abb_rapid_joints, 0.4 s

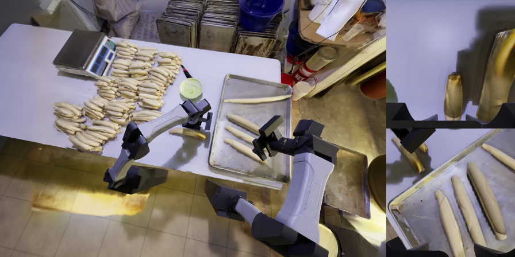R joints -18 87 84 -76 -30 -66, 283 -345 192, 31 42 -85, 78 -63 -2, 74. L joints -42 139 124 -68 -8 48, 390 34 50, 19 2 -98, -98 -2 -19, 46. Camera 113 -75 794, 30 7 -95, 21 -98 -1
T_ROB_R: MoveAbsJ [-18.1,86.7,84.4,-76.4,-29.7,-66.0], vmax, fine, tool0;
T_ROB_R: g_MoveTo 74.0;
T_ROB_L: MoveAbsJ [-41.6,138.7,123.9,-67.9,-8.3,47.8], vmax, fine, tool0;
T_ROB_L: g_MoveTo 46.0;

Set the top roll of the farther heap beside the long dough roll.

T_ROB_L: MoveAbsJ [-38.3,128.2,119.6,-72.9,-7.9,51.2], vmax, fine, tool0;
